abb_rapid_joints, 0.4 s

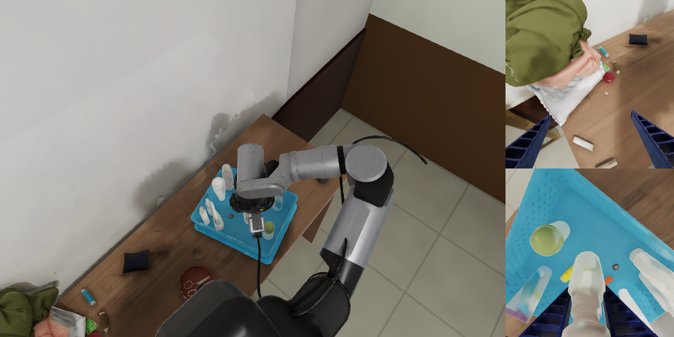R joints -102 -97 95 -121 81 -72 -9, 323 -319 113, 0 0 -100, 57 82 0, 38. L joints 65 51 68 -131 125 53 137, 245 402 204, 73 -35 -59, -43 -90 0, 103. Camera 25 -61 1063, 37 -34 -87, -70 -71 -2
T_ROB_R: MoveAbsJ [-102.3,-96.7,95.0,-120.8,80.8,-71.9,-9.3], vmax, fine, tool0;
T_ROB_R: g_MoveTo 37.8;
T_ROB_L: MoveAbsJ [64.8,51.2,68.3,-130.6,125.5,52.7,137.3], vmax, fine, tool0;
T_ROB_L: g_MoveTo 103.4;

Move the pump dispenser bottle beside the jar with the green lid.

T_ROB_R: MoveAbsJ [-103.6,-96.6,95.0,-126.9,82.2,-72.9,12.2], vmax, fine, tool0;
T_ROB_R: g_MoveTo 31.6;
